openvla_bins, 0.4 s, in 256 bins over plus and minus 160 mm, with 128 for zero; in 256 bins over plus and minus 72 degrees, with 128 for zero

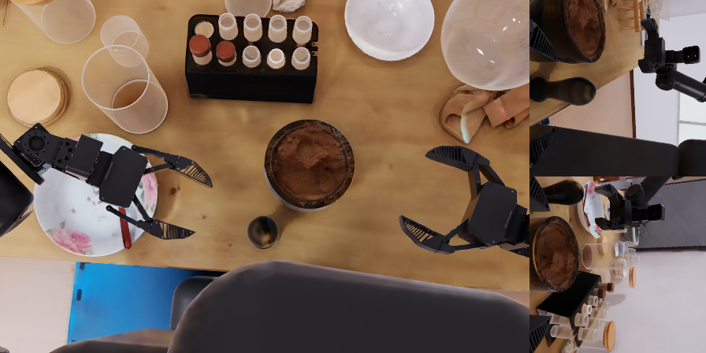R 194 7 743, -90 -39 18, 42 -90 14, 94. L -92 48 774, 90 37 21, -35 92 -16, 67. Camera 893, 0 -15 -99

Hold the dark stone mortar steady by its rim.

128 128 128 128 128 128 254 127 128 128 128 128 128 184
